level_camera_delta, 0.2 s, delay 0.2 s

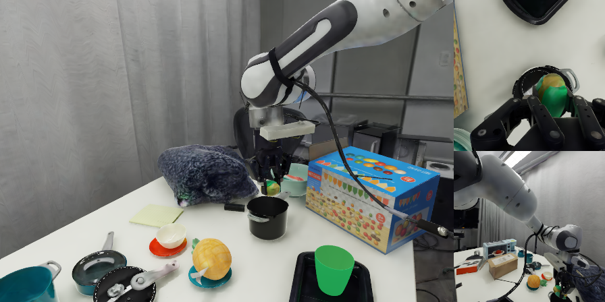R 111 338 675, 7 98 -19, -91 -2 -41, 39. Camera 479, -1 32 95, 100 2 0

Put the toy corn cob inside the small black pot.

R499506510499504498462
